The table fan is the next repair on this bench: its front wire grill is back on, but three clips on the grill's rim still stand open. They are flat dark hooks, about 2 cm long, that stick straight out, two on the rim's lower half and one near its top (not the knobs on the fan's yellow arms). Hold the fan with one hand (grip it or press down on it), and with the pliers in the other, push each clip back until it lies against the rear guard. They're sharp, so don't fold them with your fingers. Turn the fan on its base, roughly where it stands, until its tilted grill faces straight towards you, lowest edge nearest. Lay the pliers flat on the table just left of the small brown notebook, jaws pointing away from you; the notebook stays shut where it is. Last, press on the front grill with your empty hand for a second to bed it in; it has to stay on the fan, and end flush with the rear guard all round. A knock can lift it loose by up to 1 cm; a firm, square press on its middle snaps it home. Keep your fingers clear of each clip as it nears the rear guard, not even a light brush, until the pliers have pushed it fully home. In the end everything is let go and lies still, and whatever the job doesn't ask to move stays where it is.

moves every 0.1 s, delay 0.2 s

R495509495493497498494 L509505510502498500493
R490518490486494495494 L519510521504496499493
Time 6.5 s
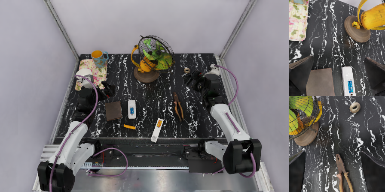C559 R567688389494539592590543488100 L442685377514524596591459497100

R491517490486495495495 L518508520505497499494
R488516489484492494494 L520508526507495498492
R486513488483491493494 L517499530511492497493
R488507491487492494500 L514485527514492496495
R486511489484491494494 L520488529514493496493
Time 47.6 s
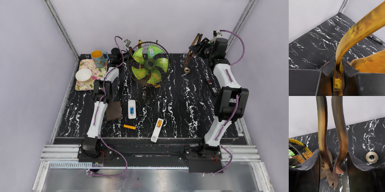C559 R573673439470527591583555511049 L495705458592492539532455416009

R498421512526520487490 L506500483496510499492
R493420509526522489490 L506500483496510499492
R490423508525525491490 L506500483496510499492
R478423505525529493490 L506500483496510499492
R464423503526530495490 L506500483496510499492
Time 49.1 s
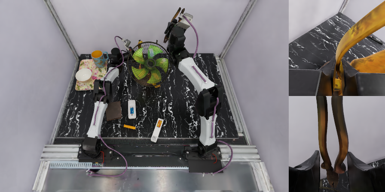C559 R539637447521487597593532484048 L495705458592492539532455416009

R500493499504506501490 L506500483496510499492
R499492499504506501490 L506500483496510499492
R502491499504505501490 L506500483496510499492
R504489498504505501490 L506500483496510499492
R507489497504505501490 L506500483496510499492
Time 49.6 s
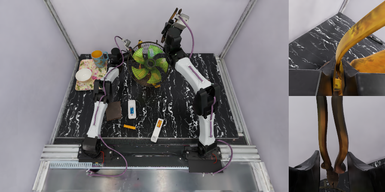C559 R536638447522487597593532483048 L495705458592492539532455416009

R508488497504505501490 L506500483496510499492
R507489498504505501490 L506500483496510499492
R507489498504504501490 L506500483496510499492
R506489498504504501490 L506500483496510499492
R504493498503503500490 L506500483496510499492
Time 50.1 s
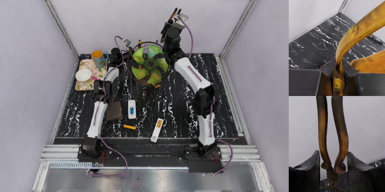C559 R535637447523486596593532482048 L495705458592492539532455416009

R502496499 L506500483496510499492
L506500483496510499492
L506500483496510499492
R498503500 L506500483496510499492
R498503501 L506500483496510499492
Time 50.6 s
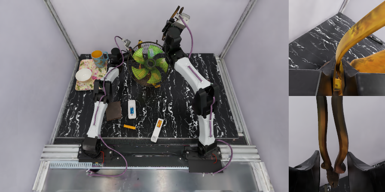C559 R537634447527482595592534480048 L495705458592492539532455416009

R499503501 L506500483496510499492
R499503501 L506500483496510499492
R499503501 L506500483496510499492
R499503501 L506500483496510499492
R499503501 L506500483496510499492
R499503501 L506500483496510499492
R499502500 L506500483496510499492
R499502500 L506500483496510499492
L506500483496510499492
L506500483496510499492
R490504506 L506500483496510499492
R480506512 L506500483496510499492
R476509515 L506500483496510499492
R477514514 L506500483496510499492
R487518510497501499490 L506500483496510499492
R498514507498502499490 L506500483496510499492
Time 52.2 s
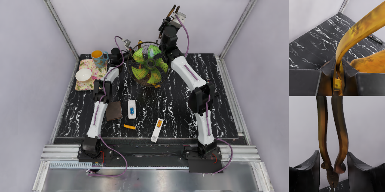C559 R531635451525481595592534483048 L495705458592492539532455416009

R505510506499503500490 L506500483496510499492
R506507505500503501490 L506500483496510499492
R506509506501503501490 L506500483496510499492
R505512508501503501490 L506500483496510499492
R505511507500503501490 L506500483496510499492
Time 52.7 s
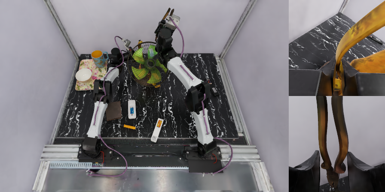C559 R527640453523483596593533483048 L495705458592492539532455416009

R505512504500503500490 L506500483496510499492
R505510501500503501490 L506500483496510499492
R506506498501503501490 L506500483496510499492
R505506496501503501490 L506500483496510499492
R505506493501503501490 L506500483496510499492
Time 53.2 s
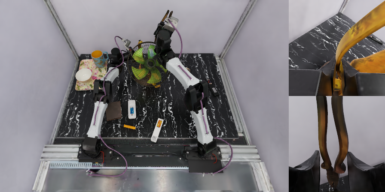C559 R526645455523484596593532483048 L495705458592492539532455416009

R504502491502503501490 L506500483496510499492
R504496490503503502490 L506500483496510499492
R505487490504503502490 L506500483496510499492
R507480490505503503490 L506500483496510499492
R508479490505503503490 L506500483496510499492
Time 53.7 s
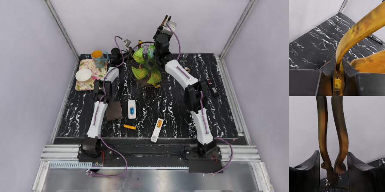C559 R525652455523487596594530481048 L495705458592492539532455416009

R508480491505503503490 L506500483496510499492
R508481491504503503490 L506500483496510499492
R507481491504502503490 L506500483496510499492
R506481492504501502490 L506500483496510499492
R505482493503501502490 L506500483496510499492
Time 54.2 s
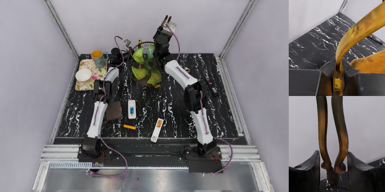C559 R525652455525486596593531481048 L495705458592492539532455416009

R503485495503500501490 L506500483496510499492
R501493498 L506500483496510499492
L506500483496510499492
R498508503 L506500483496509499492
R497511503497499499490 L506500483496510499492
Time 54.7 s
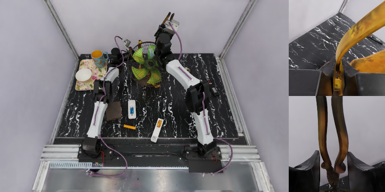C559 R528645452527482595592534481048 L495705458592492539532455416009

R497510503 L506500483496510499492
R497510503 L506500483496510499492
R497510503497499499490 L506500483496509499492
R497510503 L506500483496509499492
R497509503 L506500483496510499492
R498507503 L506500484496509499492
R498506503 L506500484496509499492
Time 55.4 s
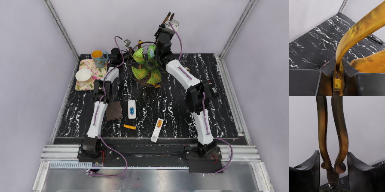C559 R528645452527482595592534480048 L495705458592492539532456416009

R498505503 L506500484496509499492
R498504502 L506500484496509499492
R498504502 L506500484496510499492
R498503502 L506500484496510499492
R499503502 L506500484496509499492
R499503502 L506500484496509499492
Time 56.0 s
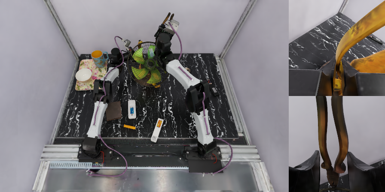C559 R527646452526483595592533480048 L495705458592492539531456416009

R499503502 L506500484496509499492
R499503502 L506500484496509499492
R500502502 L506500484496509499492
L506500484496509499492
R502498500 L506500484496509499492
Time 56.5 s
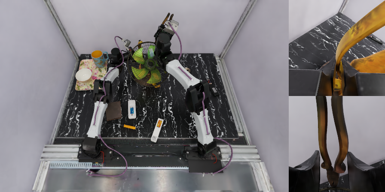C559 R527647452525484595592533481048 L495705458592492539531455416009

R502495499 L506500484496509499492
R502494498 L506500484496509499492
R502494499 L506500484496509499492
R505491505 L506500484496509499492
R507487512 L506500484496509499492
R510482518 L506500484496509499492
R511483521 L506500484496509499492
